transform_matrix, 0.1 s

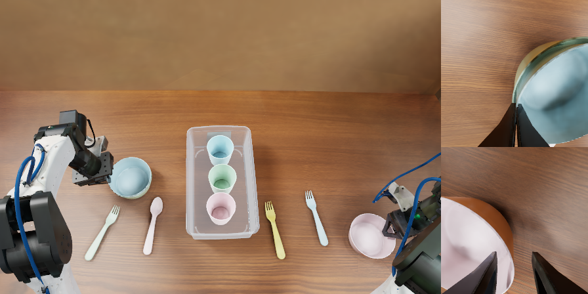R 263 -490 41, -6 20 -98, 23 -95 -21, 35. L 404 279 66, 3 -19 -98, 19 -96 20, 3. Camera 37 -8 933, 48 -2 -88, -1 -100 2
right matrix: 0.971 0.232 -0.062 0.263 0.240 -0.951 0.197 -0.490 -0.013 -0.206 -0.979 0.041; gripper: 0.035
left matrix: 0.982 0.185 0.033 0.404 0.188 -0.963 -0.193 0.279 -0.004 0.196 -0.981 0.066; gripper: 0.003

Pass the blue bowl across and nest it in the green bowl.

right matrix: 0.969 0.238 -0.066 0.264 0.246 -0.949 0.199 -0.487 -0.015 -0.209 -0.978 0.040; gripper: 0.036
left matrix: 0.980 0.196 0.023 0.400 0.197 -0.961 -0.197 0.279 -0.016 0.197 -0.980 0.065; gripper: 0.000
